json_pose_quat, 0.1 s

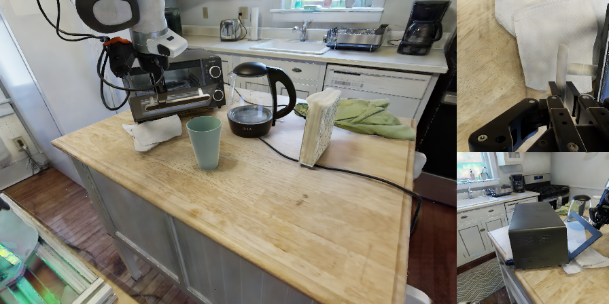R 477 -20 134, 17 21 -96, 56 79 27, 14. Camera 18 -556 391, 70 46 -55, 53 -85 -4
{"arm": {"position": [0.477, -0.020, 0.134], "rotation": [0.048, 0.301, 0.944, 0.129], "gripper": 0.014}}

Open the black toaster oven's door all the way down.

{"arm": {"position": [0.466, -0.037, 0.097], "rotation": [0.055, 0.292, 0.938, 0.179], "gripper": 0.000}}
